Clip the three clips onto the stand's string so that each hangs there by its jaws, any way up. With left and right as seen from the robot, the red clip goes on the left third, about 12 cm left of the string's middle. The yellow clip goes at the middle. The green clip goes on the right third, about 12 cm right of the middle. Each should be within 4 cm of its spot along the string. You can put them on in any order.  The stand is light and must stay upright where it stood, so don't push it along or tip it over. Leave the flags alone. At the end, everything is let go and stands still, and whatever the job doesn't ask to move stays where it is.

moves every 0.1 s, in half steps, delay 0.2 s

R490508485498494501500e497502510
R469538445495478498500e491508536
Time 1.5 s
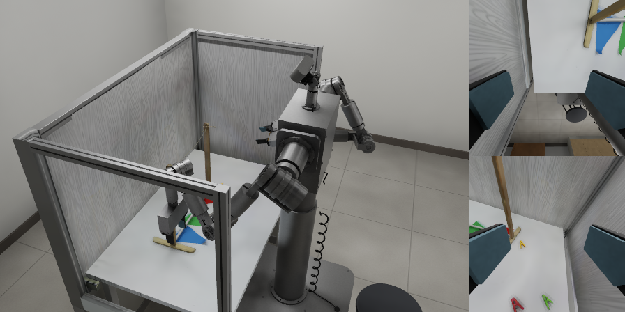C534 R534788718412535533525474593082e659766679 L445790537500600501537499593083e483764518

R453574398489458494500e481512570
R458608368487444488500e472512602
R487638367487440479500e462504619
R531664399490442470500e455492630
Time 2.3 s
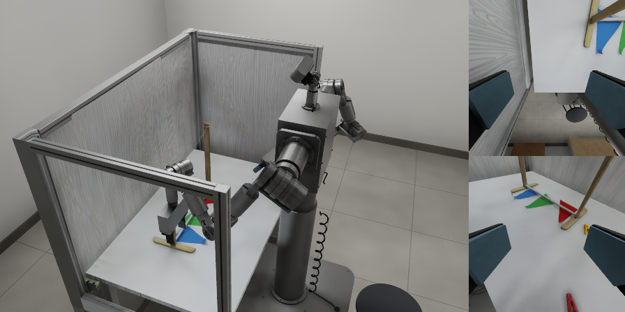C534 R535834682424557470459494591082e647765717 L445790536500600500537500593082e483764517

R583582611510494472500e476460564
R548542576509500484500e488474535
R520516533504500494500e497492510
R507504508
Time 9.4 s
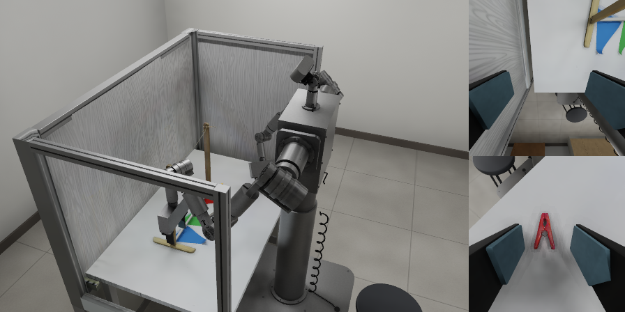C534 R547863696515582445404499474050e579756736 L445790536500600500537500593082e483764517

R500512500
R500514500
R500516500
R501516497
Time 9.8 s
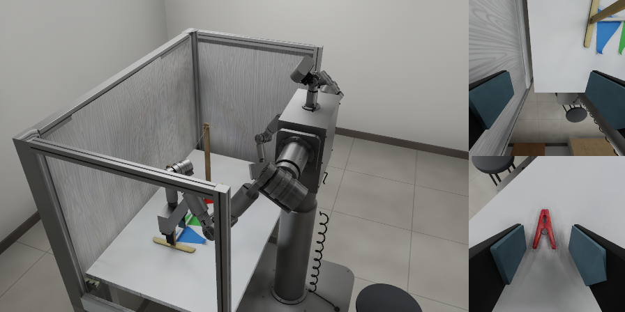C534 R547865696515582445404499474047e579758733 L445790536500600500537500593082e483764517

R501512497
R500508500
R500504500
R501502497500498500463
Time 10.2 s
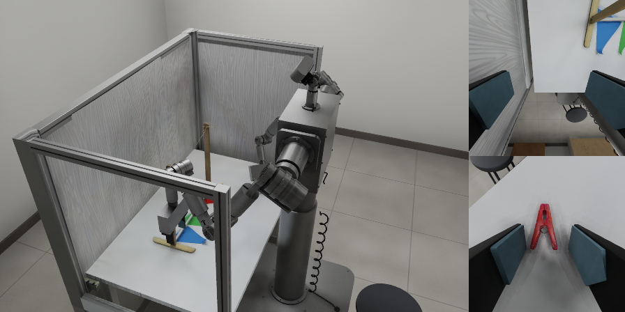C534 R547868696515582445404500474047e578761730 L445790536500600500537500593082e483764517

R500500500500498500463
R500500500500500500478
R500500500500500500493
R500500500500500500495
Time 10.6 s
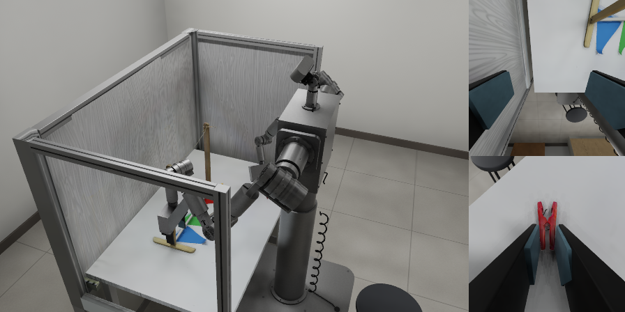C534 R547868696515582445404500473016e577761729 L445790536500600500537500593082e483764517

R500500500500500500495
R500500500500500500495
R500490500500500500505
R500478500
R499476503
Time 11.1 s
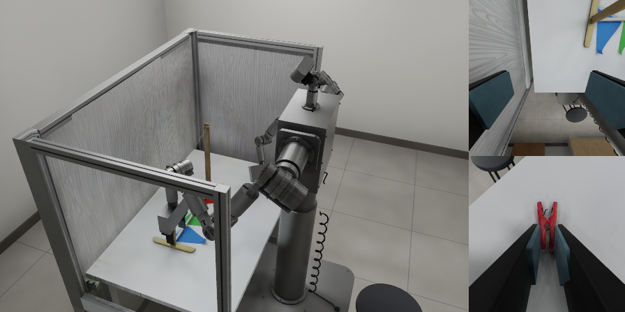C534 R548868695516582445404500473015e578761730 L445790536500600500537500593082e483764517

R499474503
R500474500
R499476503
R499488503
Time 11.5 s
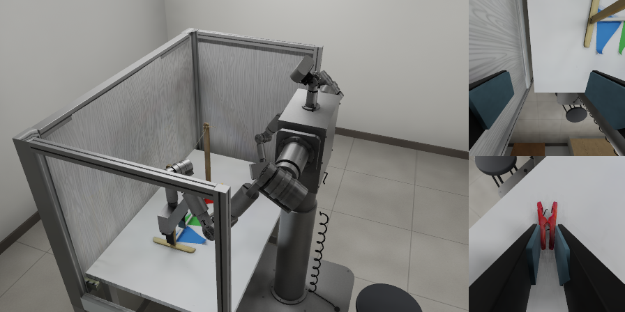C534 R548863695516582445404500473015e579757735 L445790536500600500537500593082e483764517

hold
hold
hold
R488496487498504501500e499502496
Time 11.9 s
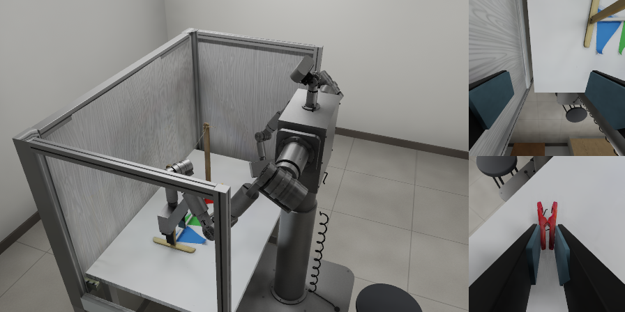C534 R548861695516582445404500473015e579755737 L445790536500600500537500593082e483764517

R460486449491512504500e494508490
R426470401480524508500e490514480
R393448358470536510500e488522470
R372420332459546506500e486528460
R359390320449556501500e485530452
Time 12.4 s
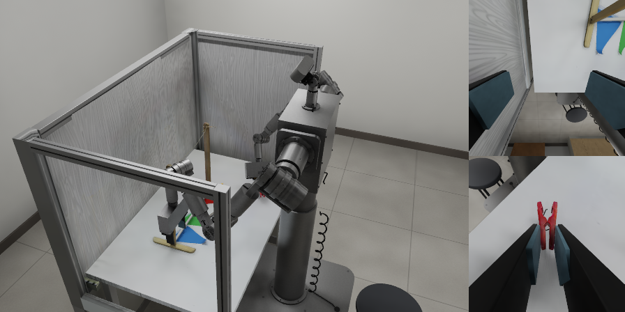C534 R535856681503576435401493487015e578757734 L445790536500600500537500593082e483764517

R351358318437562493500e487534445
R356334334429562483500e488536438
R365324358422562471500e490536433
R377318388415558461500e493534429
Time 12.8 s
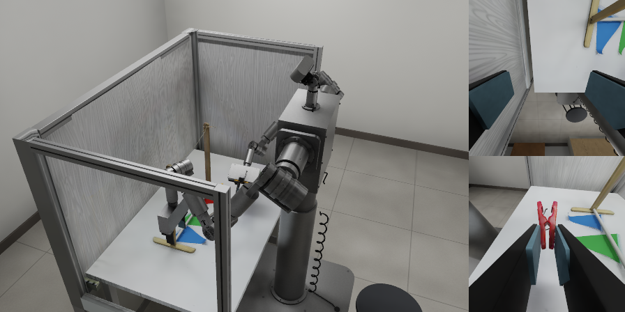C534 R507834647474550417404497528014e576763726 L445790536500600500537500593082e483764517

R395326415412550452500e497532428
R412344443411542445500e501530426
R435366455412530443500e503526428
R450388466415522444500e505522431
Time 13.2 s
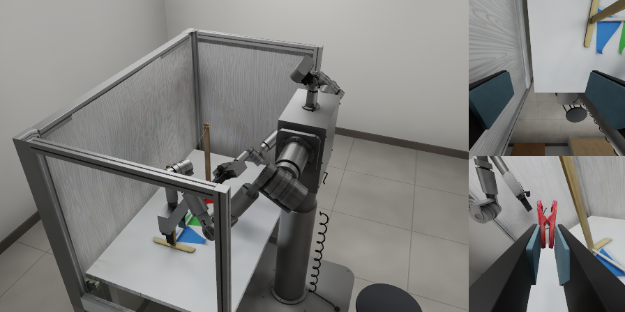C534 R477792621440505420437558551014e574771709 L445790536500600500537500593082e483764517

R464412474423514447500e505516438
R477428479432506454500e506512446
R487444484444502462500e505510455
R493462488461500473500e506506467
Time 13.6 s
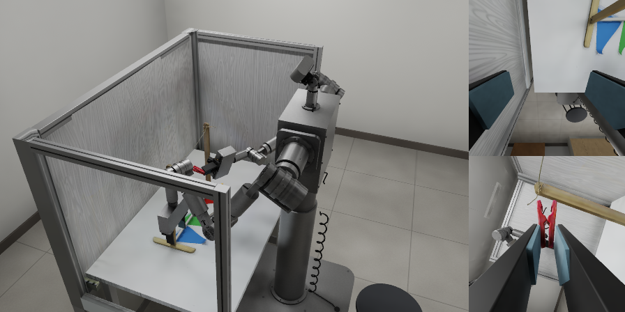C534 R466769615427488433477597508014e575775696 L445790536500600500537500593082e483764517

R497478493477500486500e503502481
R500490496491500495500e501500493
hold
hold
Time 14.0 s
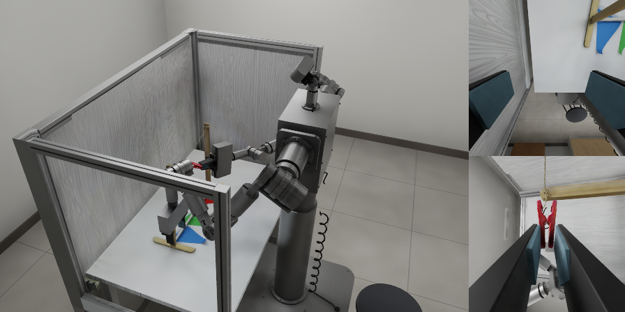C534 R465762613424485437494598483014e576776689 L445790536500600500537500593082e483764517

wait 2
R483500505e481490507
R450500520e447470523
R443496525e444466527
R470496516e471482514
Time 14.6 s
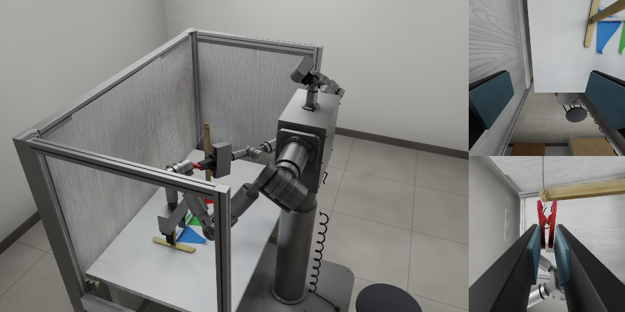C534 R462762613424485437495598482014e574775690 L445790536500600500537500593082e483764517

R494498502
hold
hold
hold
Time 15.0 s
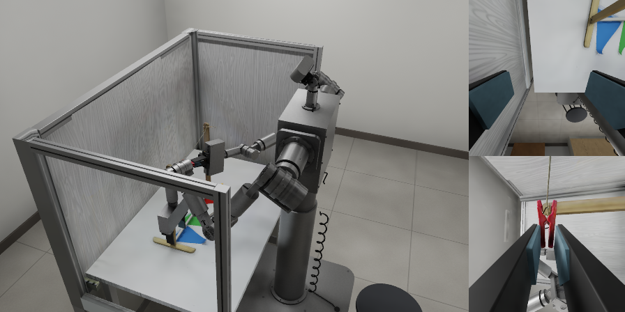C534 R456761617424484437494598483014e567771693 L445790536500600500537500593082e483764517

R494498502
R491496504
R490498502
R490498502
R490500502
R493500503
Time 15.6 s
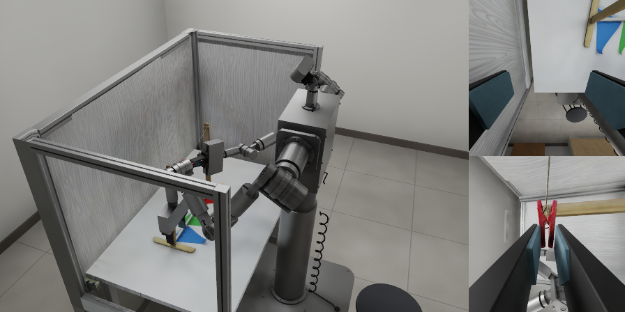C534 R455762617424485437494598483014e566771693 L445790536500600500537500593082e483764517

R494500502
R494500502
R494500500
R494500500
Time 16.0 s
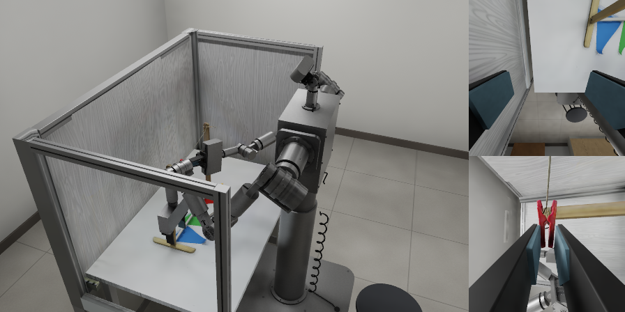C534 R453762617424485437494598483014e564769694 L445790536500600500537500593082e483764517

R494500502
R496500501
R496500501
hold
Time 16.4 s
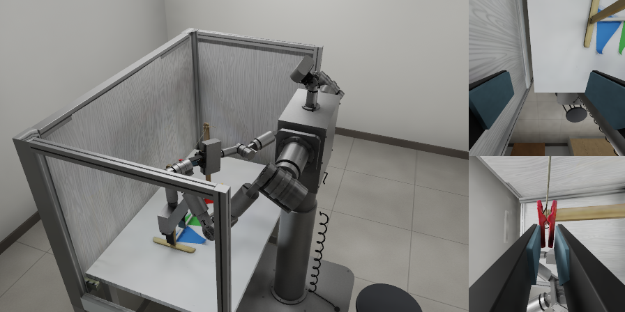C534 R452762618424485437494598483014e563768694 L445790536500600500537500593082e483764517

R496500501
R496500500
R496500500
R496500501
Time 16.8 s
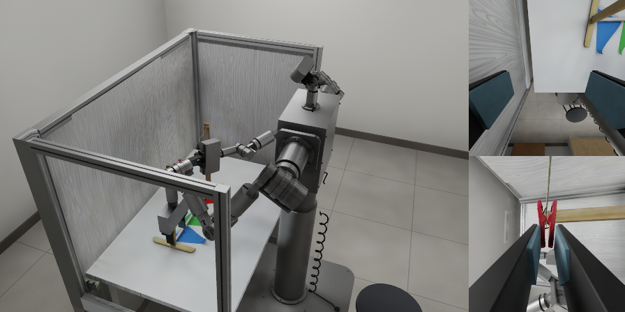C534 R451762618424485437495598483014e562768694 L445790536500600500537500593082e483764517

R494500502
R494500502
R496500501
hold
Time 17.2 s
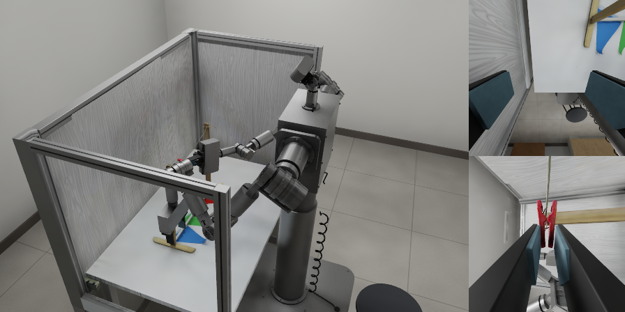C534 R450762619424485437495598483014e562767694 L445790536500600500537500593082e483764517

hold
hold
hold
R500500500500500500532
R500500500500500500532
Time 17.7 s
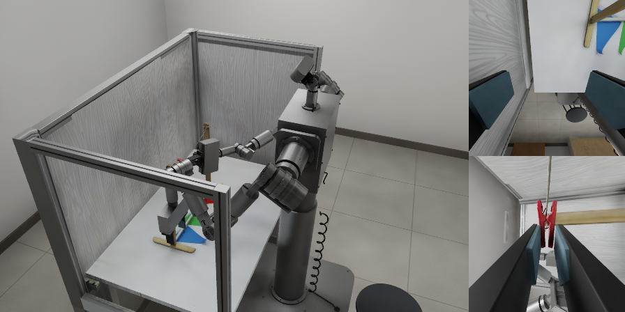C534 R450762619424485437494598483014e561767694 L445790536500600500537500593082e483764517

R500500500500500500518
hold
hold
hold
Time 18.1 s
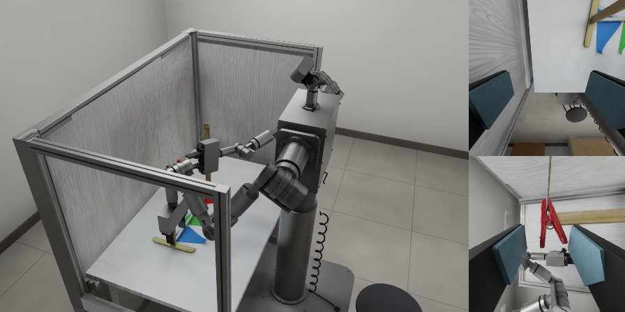C534 R450762619424485437495598483046e561767694 L445790536500600500537500593082e483764517

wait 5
R512502502e512508504
R539506510e538524515
R559508519e559534524
R548506517e549526519
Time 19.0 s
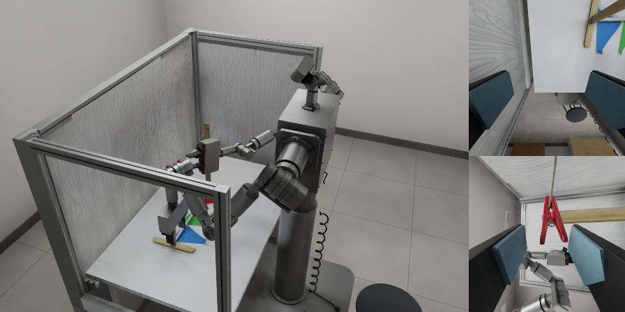C534 R452761619424484437494598483046e563768695 L445790536500600500537500593082e483764517

R521504509e521512509
R503502503
hold
hold
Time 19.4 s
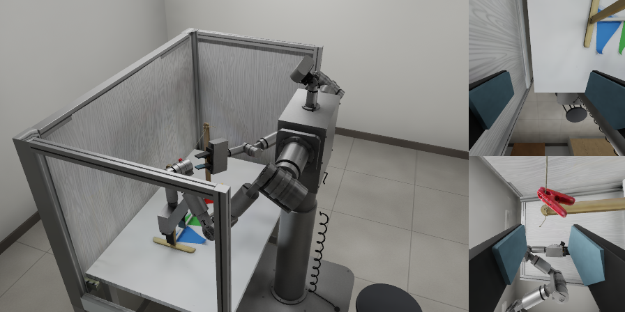C534 R460763621424485437495598483046e571773698 L445790536500600500537500593082e483764517

hold
hold
hold
hold
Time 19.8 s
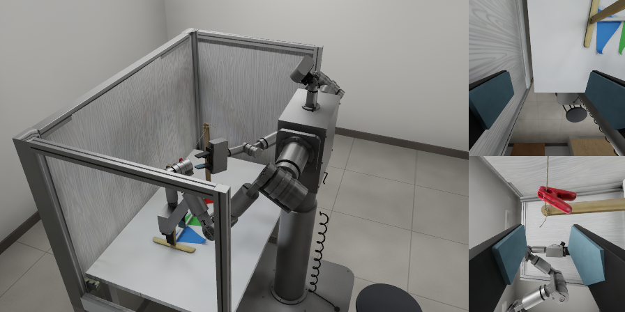C534 R460763621424485437495598483046e571773698 L445790536500600500537500593082e483764517

hold
hold
hold
hold
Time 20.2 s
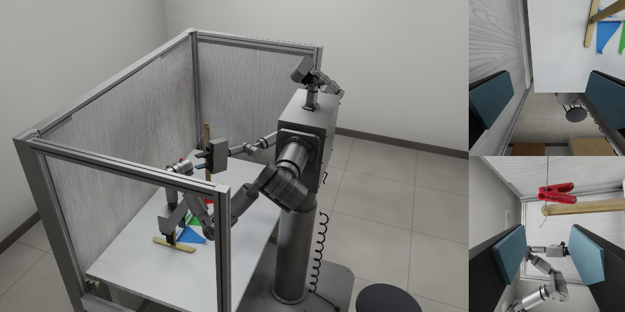C534 R460763621424485437495598483046e571773698 L445790536500600500537500593082e483764517

R501530508509502501500e505502507
R505606535536504503500e513500527
R517694575566506504500e523498551
R539758624590504503500e534496568
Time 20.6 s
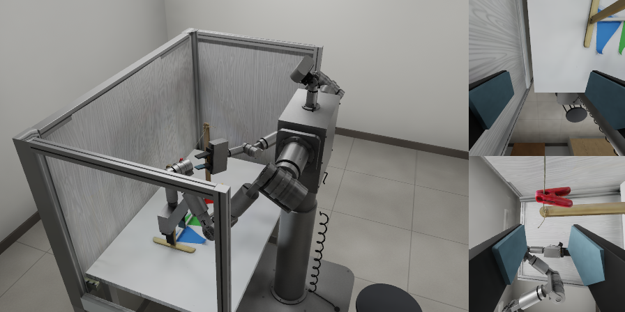C534 R460768623424488437493599490046e572772700 L445790536500600500537500593082e483764517

R568786675602496502500e541492576
R595768705601488500500e543488575
R609728713594484497500e542484567
R603662681574484496500e536486552
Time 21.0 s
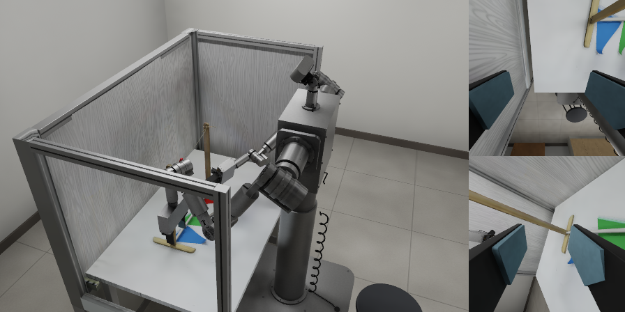C534 R470822653424528442489583555046e578771713 L445790536500600500537500593082e483764517

R569594619546488497500e524490533
R528532547516496496500e509496511
R504504509
hold
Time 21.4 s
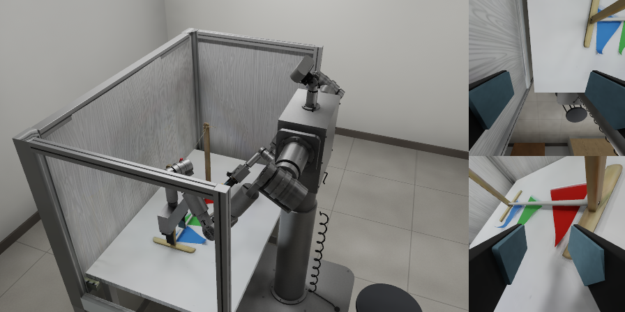C534 R488853685430555454484550585046e585769723 L445790536500600500537500593082e483764517

hold
hold
R498518527519494499500e489494504
R492548598563478496500e461474516
R482550665592468493500e445458524
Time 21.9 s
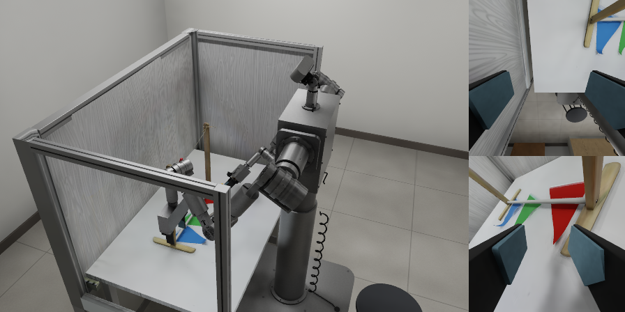C534 R489854686431557455483548586046e584768724 L445790536500600500537500593082e483764517

R478524655576476495500e454462521
R488502572532490498500e480482510
R495498515
hold
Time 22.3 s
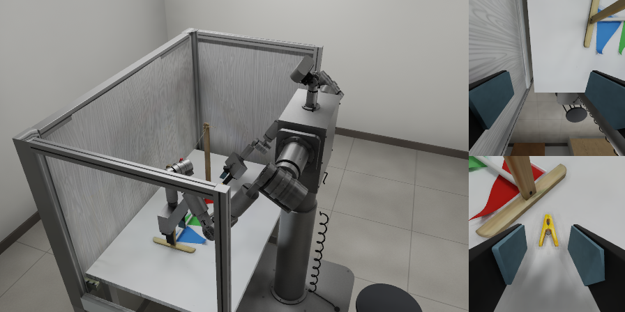C534 R485861714439576479468501595046e576762728 L445790536500600500537500593082e483764517

hold
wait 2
R491508495
R484516491
R489510494
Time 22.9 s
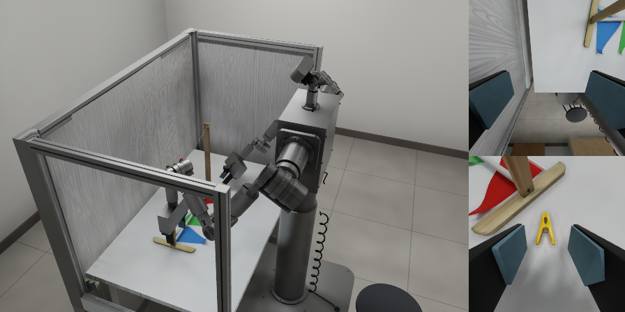C534 R485862714439577479467500595046e575762727 L445790536500600500537500593082e483764517

R491508495500496500500
R487514494
R489516500
R499518496
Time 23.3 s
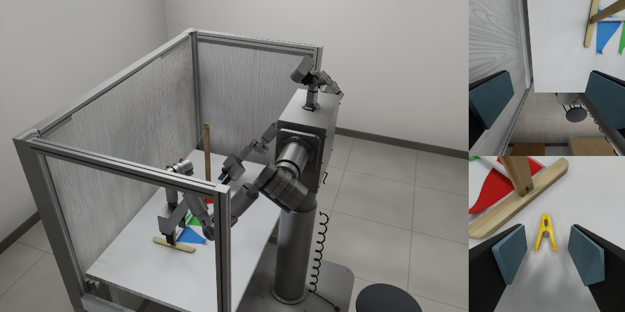C534 R482864713440577478466500594046e571764720 L445790536500600500537500593082e483764517

R502516499
R500512496
R502510499
R499506503
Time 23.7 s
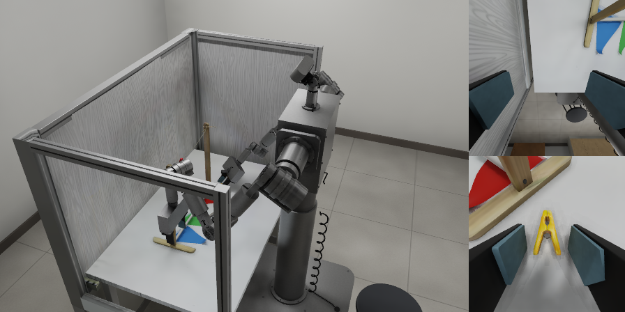C534 R482868713440577479467500594046e569768711 L445790536500600500537500593082e483764517

R498504501500498500464
R498502501500498500464
R500502500500498500479
R498500501500498500493
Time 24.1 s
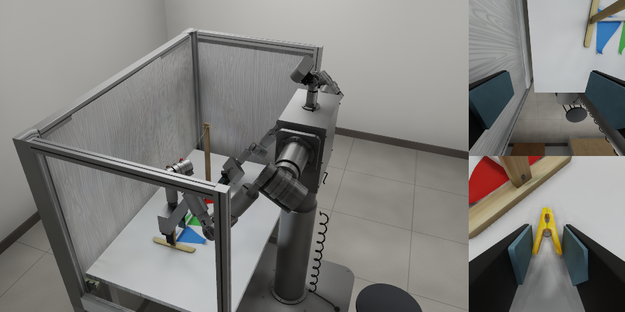C534 R482869713440577479467500594024e565766710 L445790536500600500537500593082e483764517

R500500500500498500494
R500500500500498500494
R498490501
R498478501500500500504
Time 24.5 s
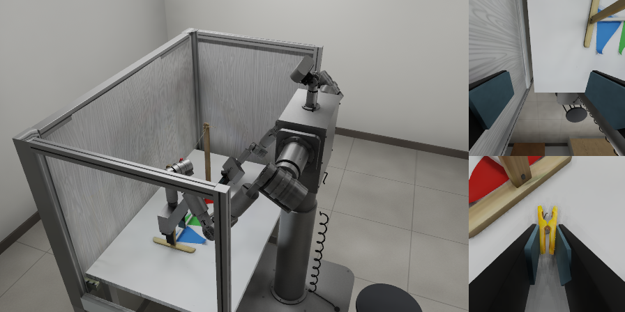C534 R482869713440577478466500594016e564765711 L445790536500600500537500593082e483764517

R499472503e515460580
R498468505498502501490e522478556
R501474502
R506480498497502499504
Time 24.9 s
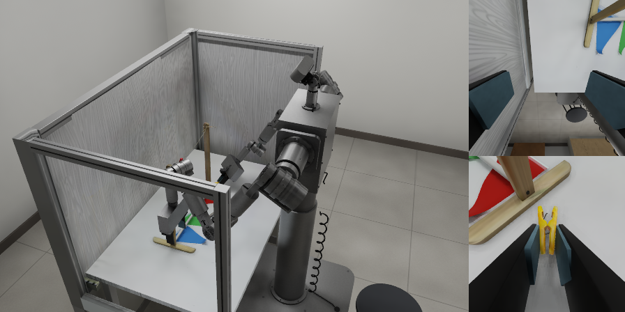C534 R481864713440577478465499594016e565760721 L445790536500600500537500593082e483764517

R506494498
R506504500499500498490
R507506497
R507508497499500498504
